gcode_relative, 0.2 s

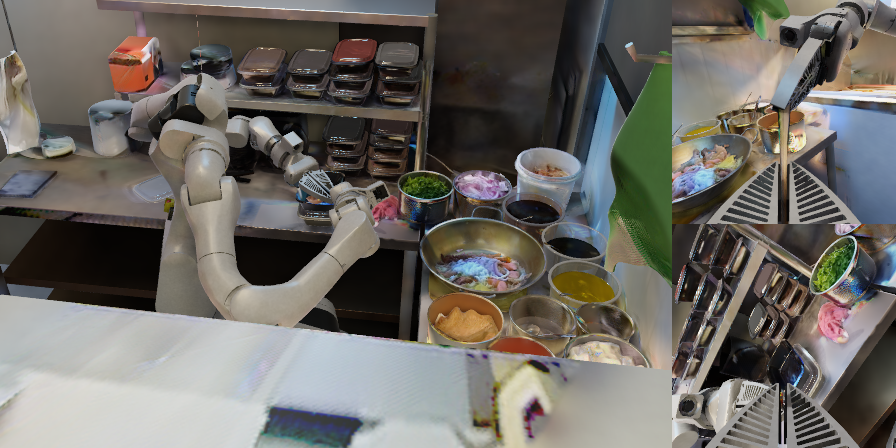R 339 28 267, 10 91 -40, 38 -41 -83, 3. L 305 98 216, 52 -83 -20, -85 -50 -14, 7. Camera 105 -1482 1219, 11 82 -56, 99 -13 0

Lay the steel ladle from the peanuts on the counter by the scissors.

T1 G91 G1 X0.0 Y0.0 Z0.0 A0.0 B0.0 C0.0 S31.6
T2 G91 G1 X0.5 Y0.1 Z0.9 A-0.5 B0.0 C0.0 S0.0
